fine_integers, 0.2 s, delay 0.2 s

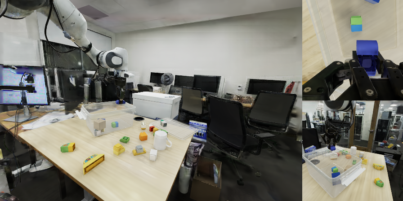R 680 53 190, 1 3 -100, 42 91 3, 32. Camera 139 -595 403, 79 56 -23, 59 -81 6
67993,5262,19014,-6805,-30659,-520,3194

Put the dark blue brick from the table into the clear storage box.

71555,8759,7922,-5544,-30916,-19,29
